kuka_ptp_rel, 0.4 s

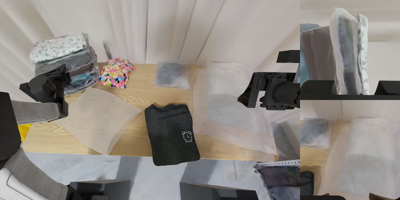R joints 0 72 70 -42 -1 -1, 331 -290 229, 73 1 -68, 2 -100 0, 73. L joints 22 116 55 60 -4 -89, 525 471 168, 90 45 -2, 3 -1 100, 18. Camera 98 46 571, 54 2 -84, 4 -100 0

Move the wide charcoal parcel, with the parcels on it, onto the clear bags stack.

L: PTP_REL {A1 -0.06, A2 -0.16, A3 0.03, A4 -0.29, A5 -0.09, A6 0.24}
L: GRIP(0.0)
